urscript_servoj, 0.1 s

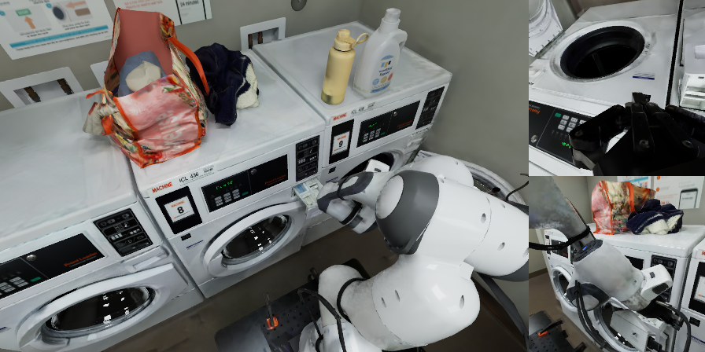R joints -116 12 71 -157 12 203 -55, 375 -397 -171, 50 -43 -75, 25 90 -35, 3. Camera -5 204 642, 56 -29 -78, -46 -89 0
servoj([-2.0321, 0.2156, 1.2326, -2.7407, 0.2058, 3.5485, -0.9658])
rq_move(246)

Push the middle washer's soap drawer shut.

servoj([-1.9200, 0.2180, 1.1782, -2.8597, 0.2246, 3.5203, -0.9844])
rq_move(255)
